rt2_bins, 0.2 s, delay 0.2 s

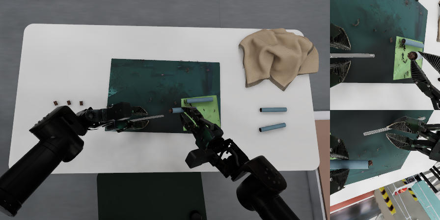R 429 -154 84, 76 45 -48, 63 -29 72, 17. L 427 -14 17, 5 -71 -71, -100 -6 0, 21. Camera 308 -34 850, 17 -7 -98, -10 -99 5

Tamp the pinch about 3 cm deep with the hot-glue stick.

0 128 128 128 128 128 128 226 128 128 128 128 128 128 203
